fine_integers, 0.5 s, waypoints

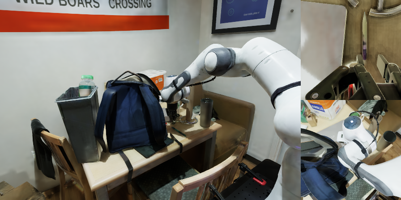R 736 -158 25, 5 -8 -100, -100 7 -6, 31. Camera -61 516 588, 80 -49 -35, -54 -84 -4
73627,-15810,2480,21247,-22875,1504,3055

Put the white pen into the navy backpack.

74250,-16211,993,21863,-22357,1912,3035
